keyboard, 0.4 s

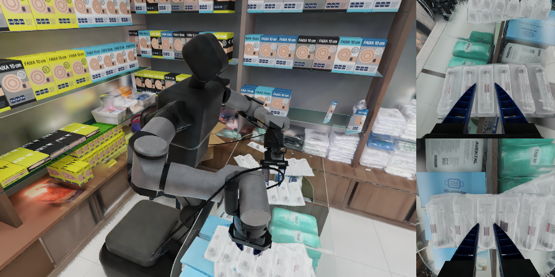R 127 652 445, 8 98 19, 93 0 -37, 29. L 286 643 763, -7 77 -64, -99 0 11, 43. Camera 693, 0 48 88, 100 0 0

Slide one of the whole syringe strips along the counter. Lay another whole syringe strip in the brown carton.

R> x29 L> a1 f16
